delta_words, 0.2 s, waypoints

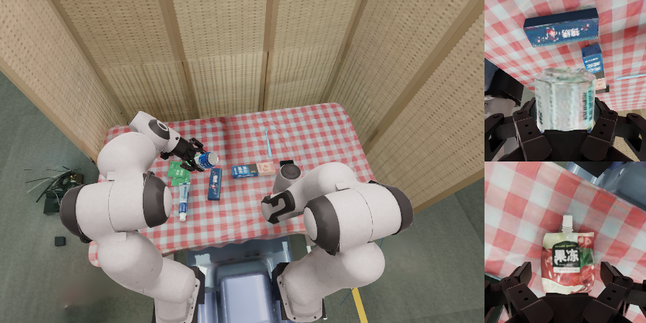R 175 1140 416, 0 100 0, -84 0 -54, 85. L -156 986 547, 69 71 -15, 21 0 98, 64. Camera 1202, 1 87 49, 100 -1 0

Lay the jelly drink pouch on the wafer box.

R left 1 down 3 tipaway 0 L right 0 close 40
